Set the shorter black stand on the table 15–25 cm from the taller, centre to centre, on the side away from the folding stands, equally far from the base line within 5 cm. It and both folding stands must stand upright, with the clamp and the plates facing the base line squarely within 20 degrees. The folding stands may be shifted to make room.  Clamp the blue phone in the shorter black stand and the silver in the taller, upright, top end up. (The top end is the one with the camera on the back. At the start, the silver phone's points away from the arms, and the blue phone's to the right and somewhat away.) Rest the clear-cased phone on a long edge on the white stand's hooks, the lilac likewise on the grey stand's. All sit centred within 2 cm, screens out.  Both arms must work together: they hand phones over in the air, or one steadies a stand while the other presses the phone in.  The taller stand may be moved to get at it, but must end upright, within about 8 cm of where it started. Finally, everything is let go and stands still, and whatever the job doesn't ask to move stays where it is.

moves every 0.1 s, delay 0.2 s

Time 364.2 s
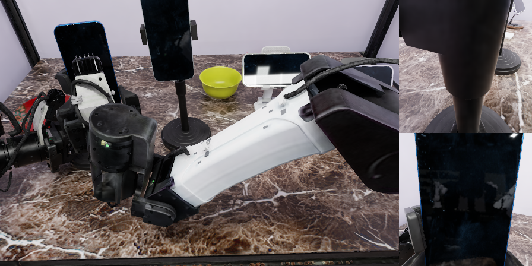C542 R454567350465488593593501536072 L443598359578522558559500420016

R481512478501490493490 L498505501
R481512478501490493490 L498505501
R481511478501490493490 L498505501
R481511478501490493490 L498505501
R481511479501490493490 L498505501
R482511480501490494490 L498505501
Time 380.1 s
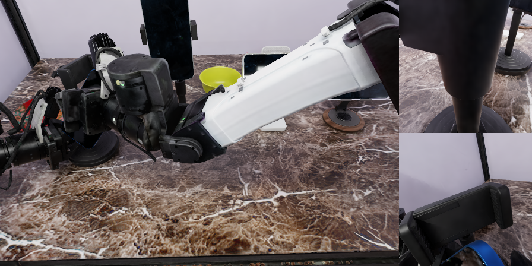C542 R445569354425509565565529570090 L441598362575523562564501423016

R500502500 L506504492499505501490
L506504492499505501490
L506504492499505501490
L506504492499505501490
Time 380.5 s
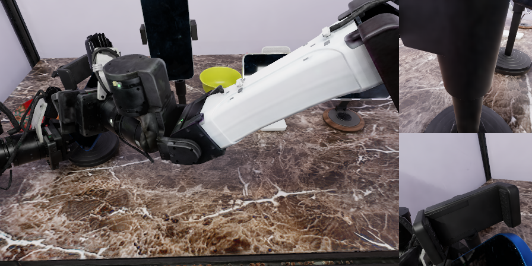C542 R445569353425510565565529571090 L441598362575523562564501423016

R499501499499498500500 L506504492499505501490
R498502497499497500500 L506504492499505501490
R497503496498495500487 L506504492499505501490
R497503495497494500487 L506504492499505501490
R496504493496492500478 L506504492499505501490
R497505493496491500486 L506504492499505501490
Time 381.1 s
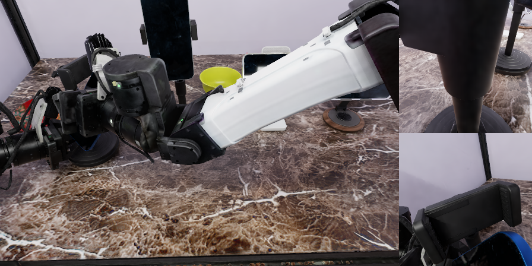C542 R445569353424510564564529571082 L441598362575523562564501423016

R499506493495491500477 L506504492499505501490
R500507493495491499484 L506504492499505501490
R501508492495490499470 L506504492499505501490
R501511490495488499475 L506504492499505501490
